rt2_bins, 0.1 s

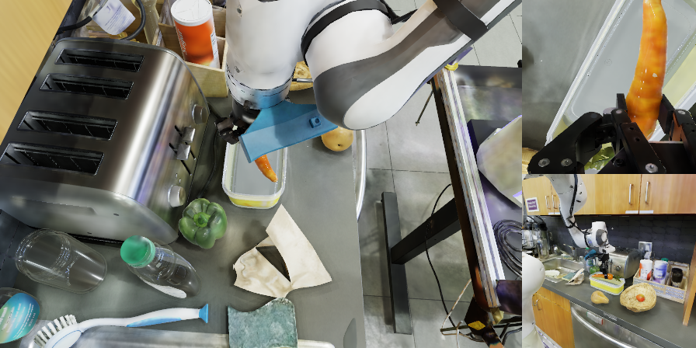R 534 29 82, 8 -12 -99, 88 47 1, 34. Camera 497 376 607, 3 -46 -89, -100 -7 0

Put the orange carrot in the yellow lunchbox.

0 128 128 125 128 128 128 254
